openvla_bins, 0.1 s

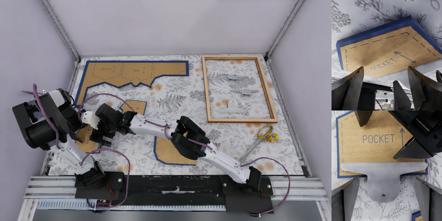R -296 110 889, -76 28 59, 5 -87 49, 87. L -369 115 901, 14 60 79, 75 -58 31, 70. Camera 855, -2 -49 -87

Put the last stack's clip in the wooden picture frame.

128 128 128 128 128 128 255 128 128 128 128 128 128 206
